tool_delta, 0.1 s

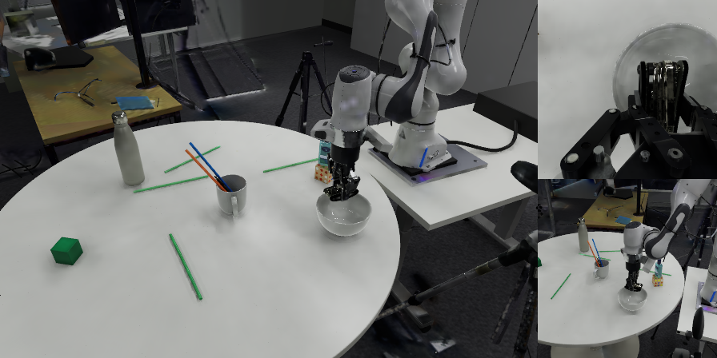R 196 654 874, 1 100 3, 34 2 -94, 44. Camera 772, 0 57 82, 100 0 0

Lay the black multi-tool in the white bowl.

R498521492497498502460
